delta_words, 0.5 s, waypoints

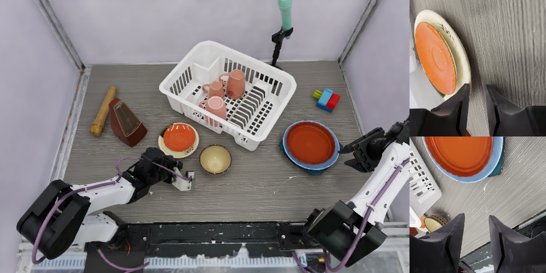R 389 742 355, -4 89 46, 48 42 -77, 32. L -143 920 427, 48 67 57, -17 70 -69, 21. Camera 944, -2 87 50, 100 2 0

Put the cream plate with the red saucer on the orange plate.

R right 1 tipaway 0 close 1 L left 1 up 15 away 5 tipaway 0 open 1
